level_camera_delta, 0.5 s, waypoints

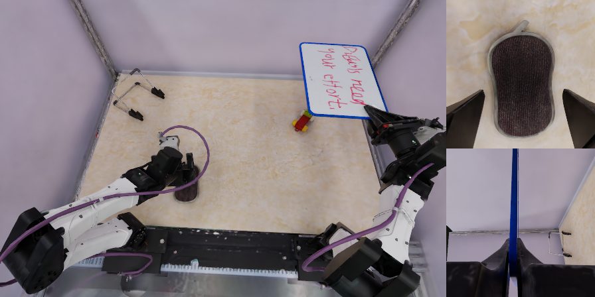R 391 522 409, -16 2 99, -2 100 -2, 3. L -149 797 340, 18 76 63, 98 -19 -4, 87. Camera 861, 0 87 49, 100 0 0

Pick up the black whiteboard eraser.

R500500500500500500497 L505540484499499502501
